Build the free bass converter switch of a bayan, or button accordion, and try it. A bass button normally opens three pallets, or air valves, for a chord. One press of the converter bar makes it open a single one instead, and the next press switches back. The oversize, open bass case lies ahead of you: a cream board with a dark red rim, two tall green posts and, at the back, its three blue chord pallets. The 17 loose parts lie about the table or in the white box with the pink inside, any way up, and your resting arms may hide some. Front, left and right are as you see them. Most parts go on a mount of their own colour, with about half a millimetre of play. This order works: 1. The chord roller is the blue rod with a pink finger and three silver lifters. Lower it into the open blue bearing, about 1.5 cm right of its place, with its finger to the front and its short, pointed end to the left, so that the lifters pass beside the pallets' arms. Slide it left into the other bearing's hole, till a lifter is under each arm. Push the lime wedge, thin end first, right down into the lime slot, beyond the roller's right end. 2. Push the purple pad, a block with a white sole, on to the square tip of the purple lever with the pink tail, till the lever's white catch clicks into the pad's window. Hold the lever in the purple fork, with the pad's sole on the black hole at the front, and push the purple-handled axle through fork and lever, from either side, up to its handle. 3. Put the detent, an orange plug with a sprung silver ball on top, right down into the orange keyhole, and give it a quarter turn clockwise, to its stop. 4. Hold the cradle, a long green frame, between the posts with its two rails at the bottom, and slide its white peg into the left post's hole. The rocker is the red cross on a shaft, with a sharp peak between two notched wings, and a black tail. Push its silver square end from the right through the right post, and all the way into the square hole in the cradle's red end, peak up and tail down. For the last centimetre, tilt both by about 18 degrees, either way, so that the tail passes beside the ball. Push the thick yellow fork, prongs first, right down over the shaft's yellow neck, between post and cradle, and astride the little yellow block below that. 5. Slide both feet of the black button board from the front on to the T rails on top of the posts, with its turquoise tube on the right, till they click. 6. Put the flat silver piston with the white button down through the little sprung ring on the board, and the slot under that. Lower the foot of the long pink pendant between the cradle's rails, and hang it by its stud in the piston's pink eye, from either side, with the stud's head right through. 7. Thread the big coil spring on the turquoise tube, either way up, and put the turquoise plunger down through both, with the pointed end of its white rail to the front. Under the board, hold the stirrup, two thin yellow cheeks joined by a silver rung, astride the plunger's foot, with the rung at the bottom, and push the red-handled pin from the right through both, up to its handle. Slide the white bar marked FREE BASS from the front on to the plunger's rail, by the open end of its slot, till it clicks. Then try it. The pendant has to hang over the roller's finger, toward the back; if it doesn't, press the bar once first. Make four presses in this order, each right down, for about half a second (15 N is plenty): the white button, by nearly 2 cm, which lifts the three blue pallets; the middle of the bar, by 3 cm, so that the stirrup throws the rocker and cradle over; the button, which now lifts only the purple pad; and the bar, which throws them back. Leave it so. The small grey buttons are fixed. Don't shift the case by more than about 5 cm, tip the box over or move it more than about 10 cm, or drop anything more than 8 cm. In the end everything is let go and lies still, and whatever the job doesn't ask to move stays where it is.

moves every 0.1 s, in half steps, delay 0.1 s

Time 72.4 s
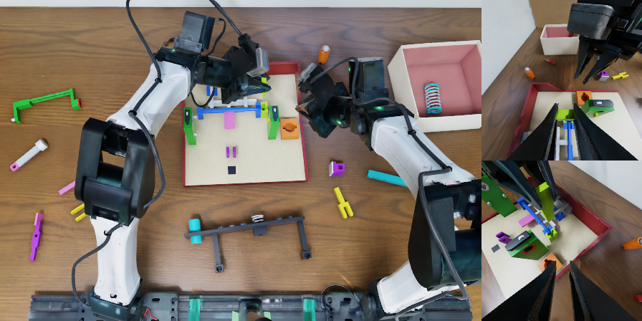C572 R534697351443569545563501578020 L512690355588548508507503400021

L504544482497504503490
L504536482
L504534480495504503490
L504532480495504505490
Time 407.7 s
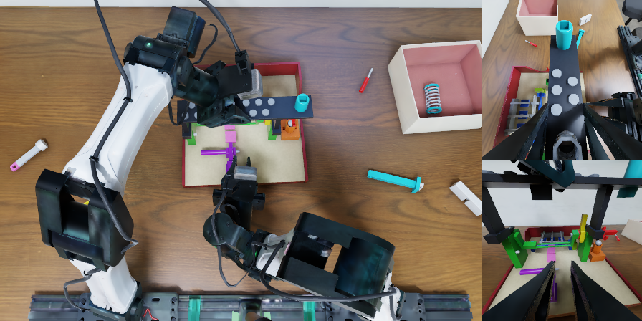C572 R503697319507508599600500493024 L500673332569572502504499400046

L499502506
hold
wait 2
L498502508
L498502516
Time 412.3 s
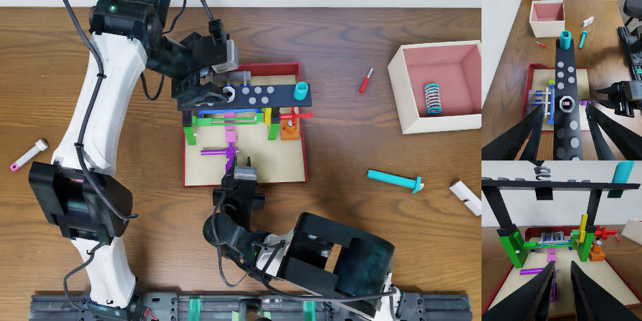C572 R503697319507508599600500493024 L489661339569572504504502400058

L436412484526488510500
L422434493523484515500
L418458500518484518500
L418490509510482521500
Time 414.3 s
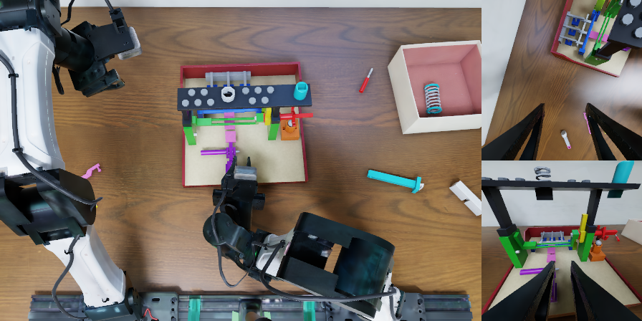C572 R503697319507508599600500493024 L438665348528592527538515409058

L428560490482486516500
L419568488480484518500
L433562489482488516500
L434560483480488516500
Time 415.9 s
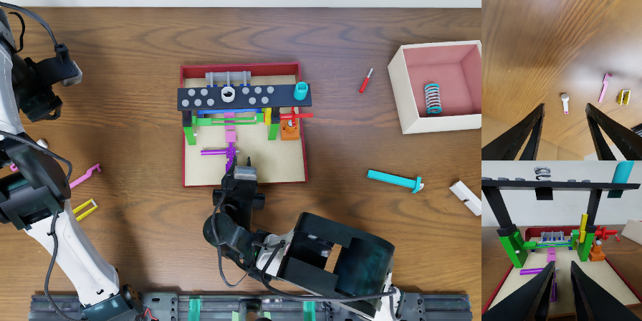C572 R503697319507508599600500493024 L397690342496600505559506420058

L444556457477492511500
L444558455477492511500
L450556456477492511500
L467542464482494508500
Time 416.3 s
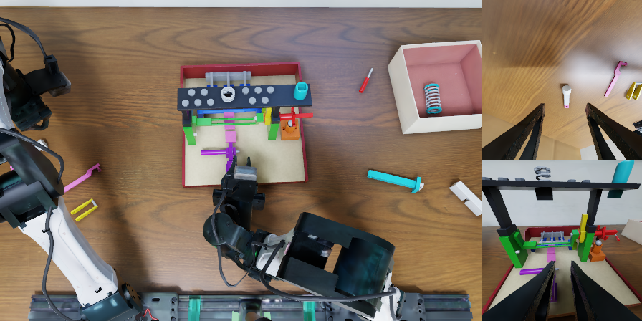C572 R503697319507508599600500493024 L389695339492600498563504422058

L482542471487498505500
L489544475489498504500
L493544474487498501500
L493538474489498502500
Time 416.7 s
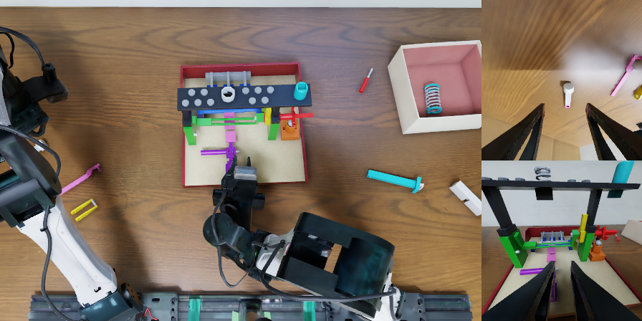C572 R503697319507508599600500493024 L386700337489599496564504423058

L493538476489498502500
L493538474489498502500
L493536476489500502500
L495536474490500500500
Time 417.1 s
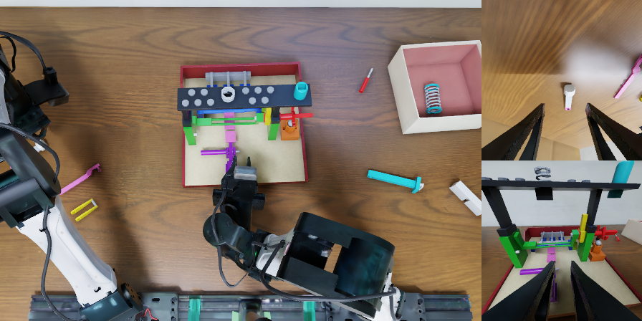C572 R503697319507508599600500493024 L386703337488599496564504423058

L497532475490500500500
L499526475488500499500
L499522477490500500500
L498522479490498500500
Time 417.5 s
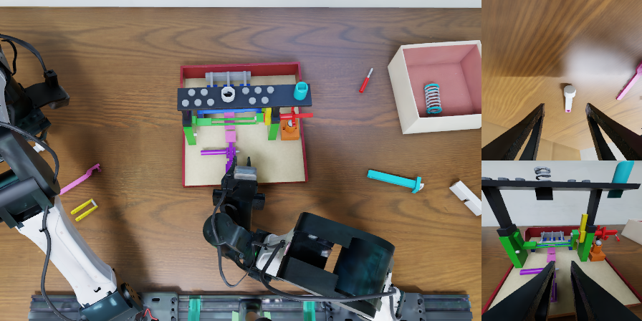C572 R503697319507508599600500493024 L385704337489599495564504423058

L498520479490498500500
L498520479490498500500
L500518480492498500500
L499512485494500501500
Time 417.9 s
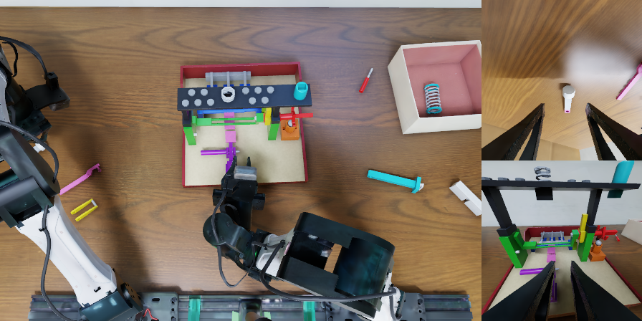C572 R503697319507508599600500493024 L385706335489599493564502423058

L499504494
hold
hold
hold
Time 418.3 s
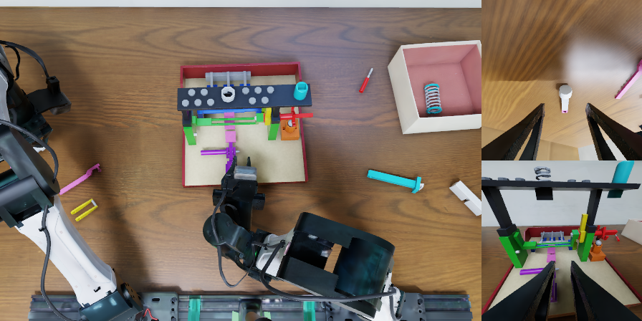C572 R503697319507508599600500493024 L385707334488599491564500423058

hold
L502516498
L503530497
L504532493
L503526495
L501520496
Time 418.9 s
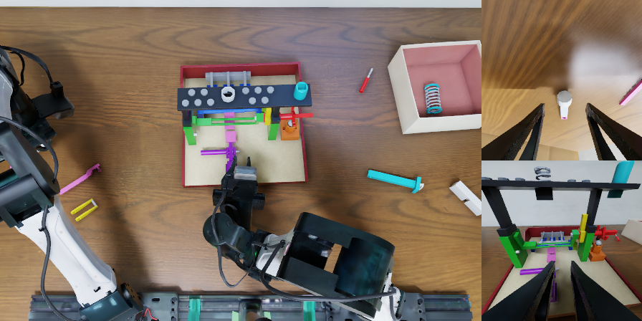C572 R503697319507508599600500493024 L385712333488599491564500423058

L498516498
L498512498
L498514498
L498516498
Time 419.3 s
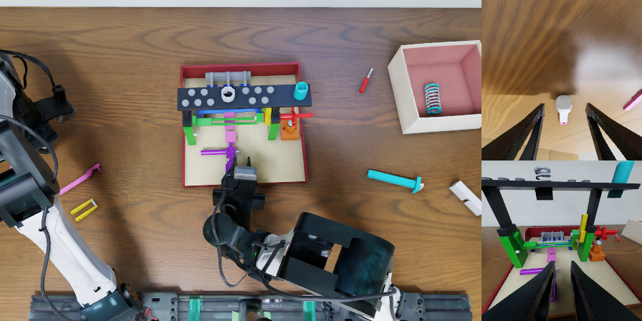C572 R503697319507508599600500493024 L385714333488599491564501423058

L498518498
L498516498
L500510498
L500506500
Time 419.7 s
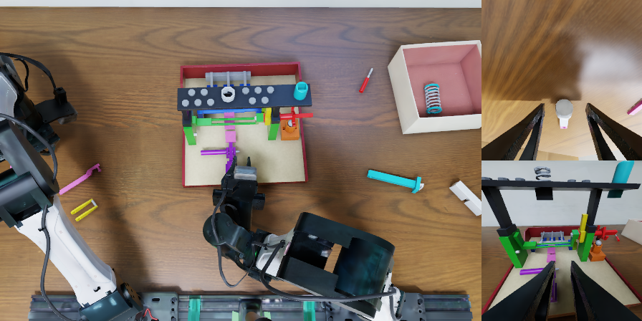C572 R503697319507508599600500493024 L385716333488599491564501423058

hold
hold
L500502500500502500460
L500502502500502500460
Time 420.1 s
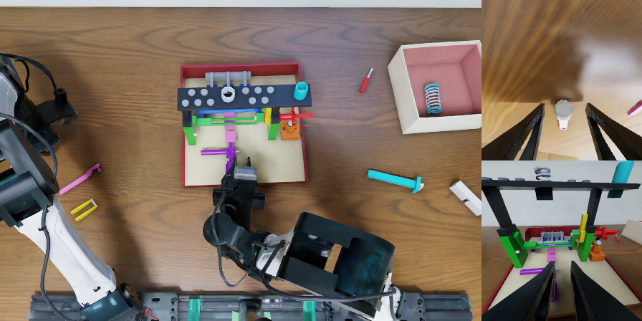C572 R503697319507508599600500493024 L385717333488599491564501423047

L500502500500500500463
L500500500500500500477
L500500500500500500477
L500500500500500500477
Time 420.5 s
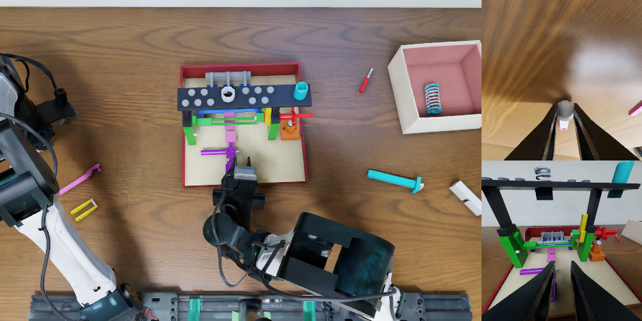C572 R503697319507508599600500493024 L385717333488599491564501423023

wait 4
R496466501493490494500 L500478500
R494430501484482490500 L500456500
R501386494480476500500 L515428516507502495490
R509362488479474512500 L526400539517504496490
R520364486466472513500 L552386563531508488490
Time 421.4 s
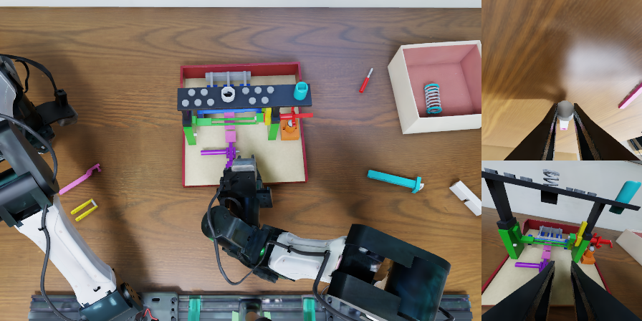C572 R506690318502521598598482502024 L386714331491599487564496423023

R528368486455468510500 L579376579541510482490
R507368514446468521500 L603362588548512476490
R482372537441468528500 L618356588552512470490
R466392554438466529500 L624354579550512468490
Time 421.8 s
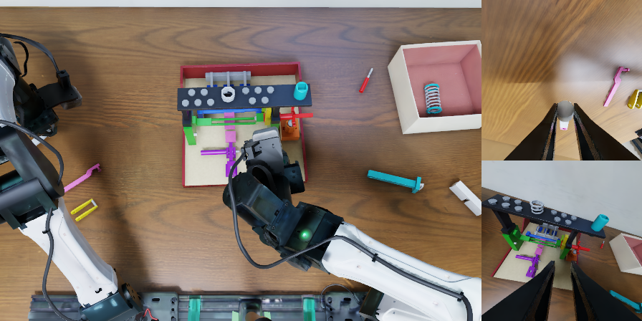C572 R515669319495548588596480517024 L395703338499600499560499420023

R458410558438464529500 L627354567549512466490
R455452535458468523500 L631352558547512463490
R455480508480474518500 L633348548546514461490
R466496488492480510500 L635344538544514460490
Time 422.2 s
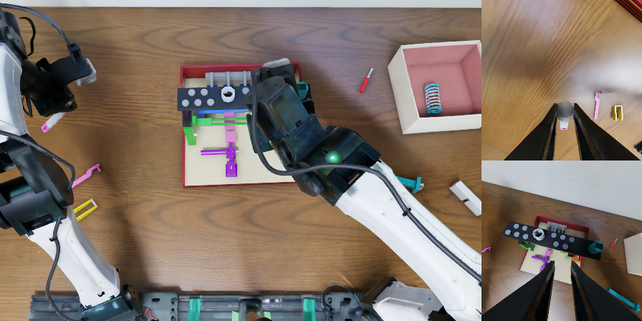C572 R513656329481569570596497528024 L411689345516598515555505416023

R481494492497488505500 L637342528542516460490
R488492497499492504500 L641340519540518458490
R492492498500494502500 L641340509541518456490
R496490501 L642342499539520455490
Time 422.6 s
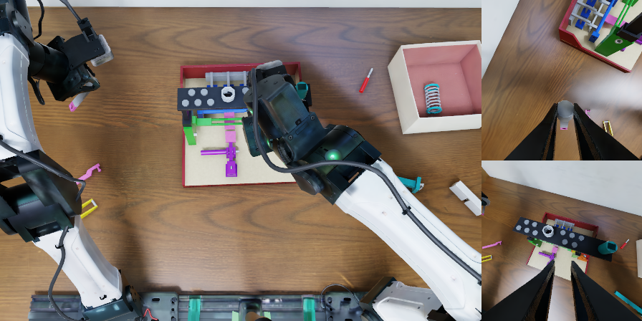C572 R511657327475570566594502534024 L428674349534590527548508413023

R498492502 L644342489535522452490
L648342481534524450490
L647344473532526450490
L649350463529528445490
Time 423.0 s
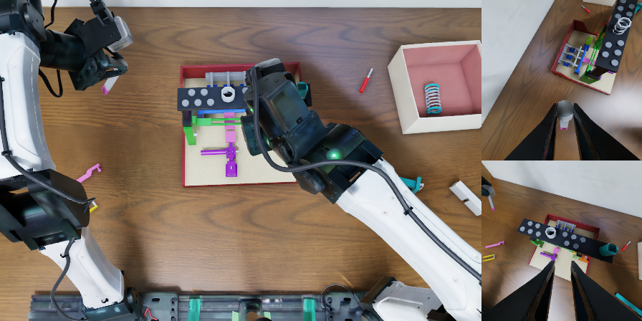C572 R510656327473570566593502536024 L446659349554578532541509409023

L651352456527530442490
L658368453520534439490
L661388450512540435490
L650424451502540437490
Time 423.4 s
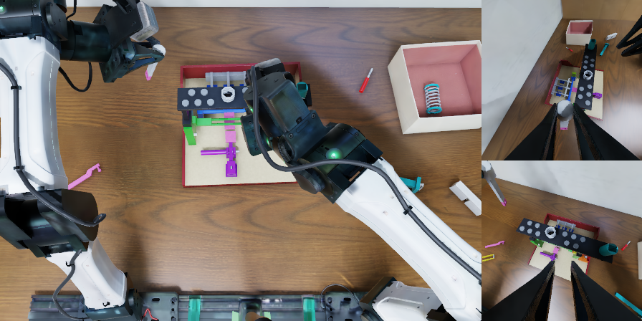C572 R510656328473570566593502536024 L466645346575559530529511405023

L636448452493540439490
L616458450490536444490
L603462449488534450490
L571478456488524462490
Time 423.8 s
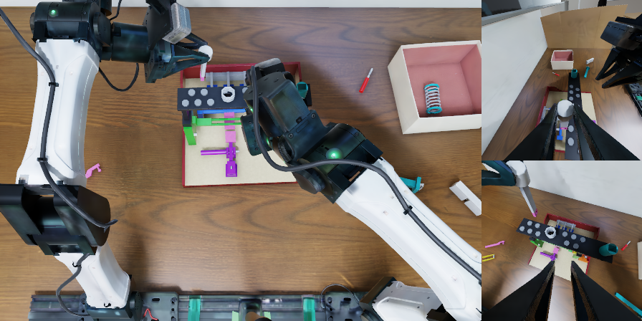C572 R510656328473570566593502536024 L485644344591538514513506401023

L545486463490516473490
L523486468494510482490
L517474469497508485490
L517464469501508488490
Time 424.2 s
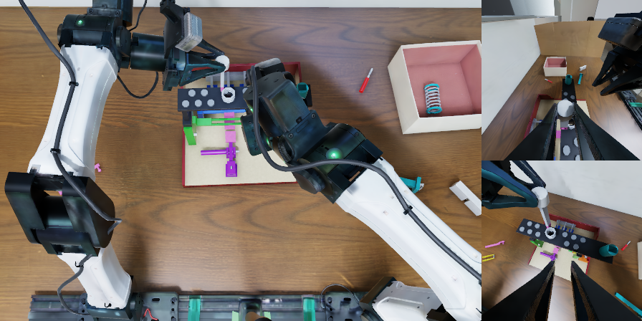C572 R510656328473570566593502536024 L490649342595530508508500400023

L517458469501508488490
L517454469501508488490
L517454469501508488490
L517454469501508488490
L517454469501508488490
L517454471503508488490
L516456473503508488490
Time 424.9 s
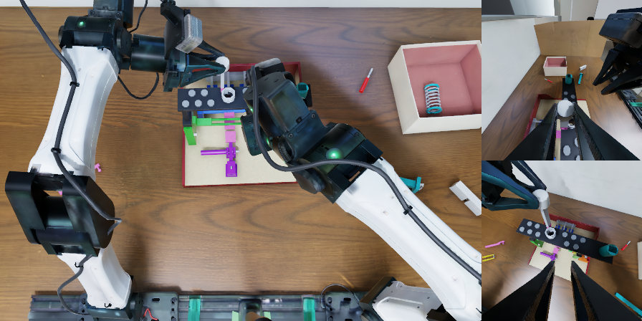C572 R510656328473570566593502536024 L490649342595530508508500400023

L516462475501508488490
L517470479499508487490
L516474481497508487490
L516476483494506489490
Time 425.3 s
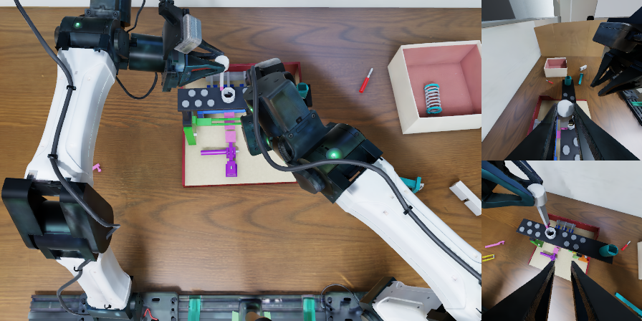C572 R510656328473570566593502535024 L490647341595530508508503400023

L516478483494506489490
L516478483494506489490
L516480483494506489490
L516484485492506488490
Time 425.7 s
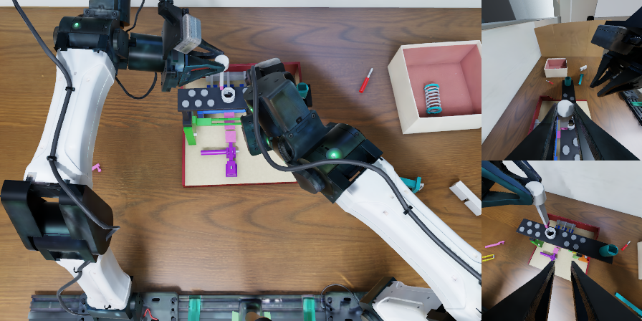C572 R510656328474570566593502535024 L491645340596528507506503400023

L504506501
L483530523498492508490
L479536528501492513490
L484532527503492513490
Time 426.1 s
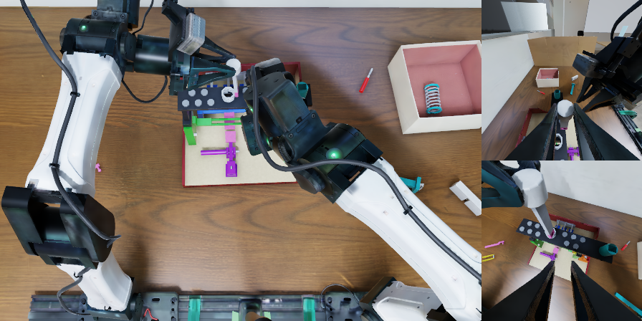C572 R510656328474570566594502535024 L494640335598520500501498400023

L486530528504492511490
L489522522506494510490
L493514513503496507490
L496508507
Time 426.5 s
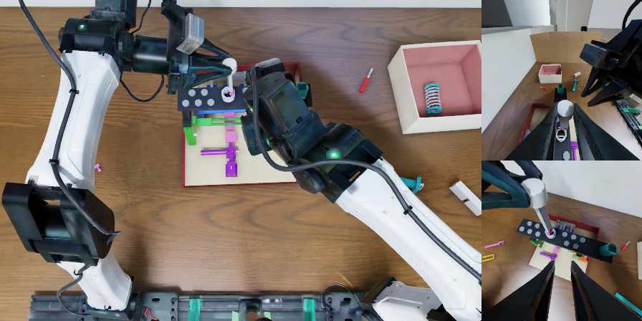C572 R510656328474570566594502535024 L493643338597524503504498400023

L499504504
hold
L500494500
L500494498
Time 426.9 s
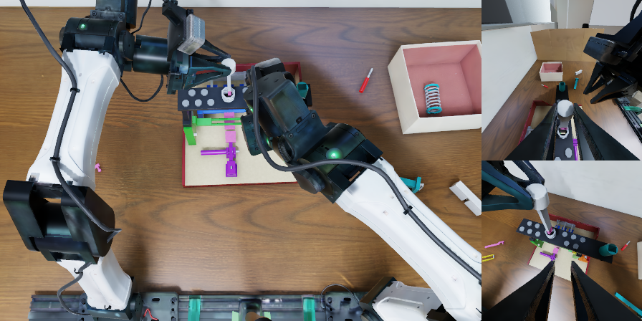C572 R510656328474570566594502535024 L492645338597526504505499400023

L500494500
L500494498
L500494498
L500494500
L500494498
L500496498
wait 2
L496502501502500498490
L491506502
L491506502
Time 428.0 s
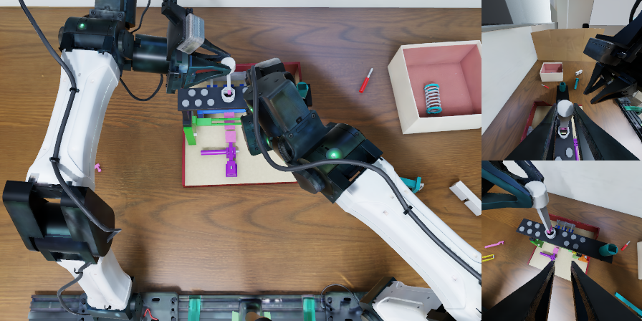C572 R510656328474570566594502535024 L492644339597526505505500400023

L496512499502500500490
L500518500
L500524498
L501530496
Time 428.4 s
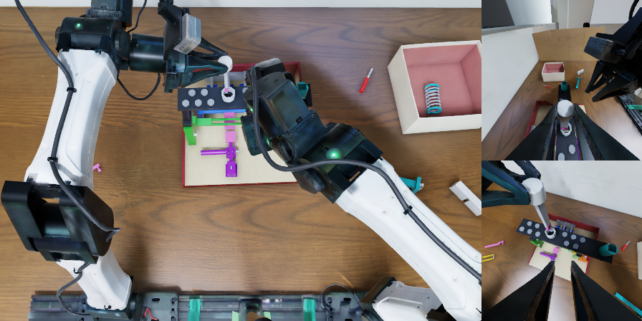C572 R510656328474570566594502535024 L491645339597526506505502400023

L501526496
L501518494
L499516494
L499516494
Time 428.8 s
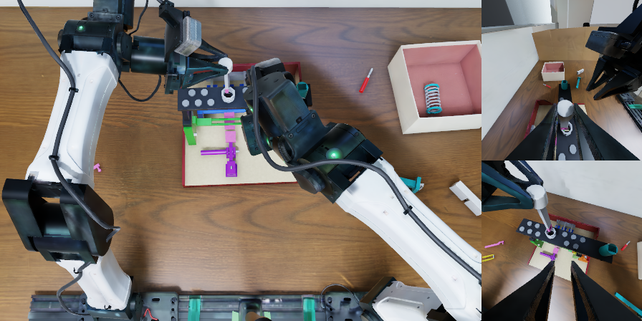C572 R510656328474570566594502535024 L491646340597525505505502400023

L499516494
L499516494
L501512496
L501506496
hold
